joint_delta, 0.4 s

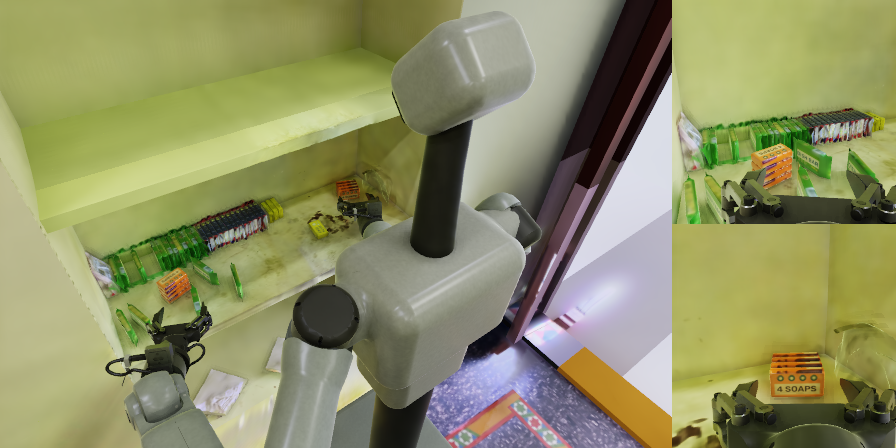R joints -39 45 -26 117 56 -3 79, 560 -249 48, 91 -34 -25, -35 -94 0, 89. L joints 134 -47 -87 -126 -57 4 26, 355 370 124, 89 -37 -27, -38 -92 0, 89. Camera -353 424 926, 62 -42 -66, -55 -83 0

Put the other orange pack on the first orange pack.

R514507509447510511457500 L500499499500500500501501
